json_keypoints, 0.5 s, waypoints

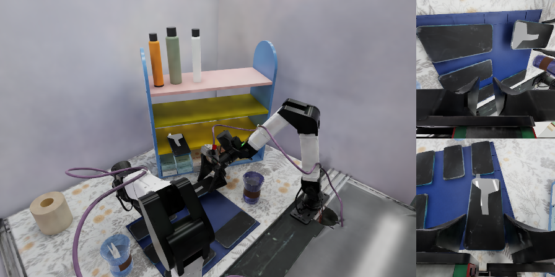R 334 -46 63, 16 92 -35, 98 -19 -5, 74. L 302 180 105, 26 -47 -84, -11 -88 46, 26. Camera -201 457 750, 60 -59 -54, -70 -71 0
{"right": {"points": [315.0, -157.0, 105.7, 288.1, -37.5, 65.8, 380.3, -55.2, 61.1]}, "left": {"points": [270.8, 236.9, 206.0, 300.0, 160.0, 115.6, 304.9, 200.5, 94.4]}}

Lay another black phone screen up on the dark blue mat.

{"right": {"points": [325.3, -152.7, 85.4, 295.5, -36.3, 51.2, 365.1, -39.6, 50.2]}, "left": {"points": [284.2, 229.7, 183.0, 318.8, 138.4, 109.4, 320.5, 174.1, 80.4]}}
